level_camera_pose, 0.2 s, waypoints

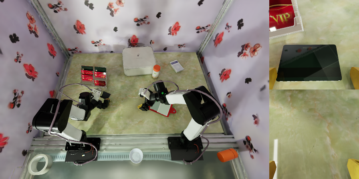R 40 818 389, -78 62 13, 18 2 98, 92. L -231 835 422, 36 56 74, 90 -2 -43, 92. Camera 851, 0 86 50, 100 0 0
R510704347422562513518502598092 L442709356536556574590498457092

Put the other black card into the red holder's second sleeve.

R510704347422562513518502598093 L442709357536555575590499457093
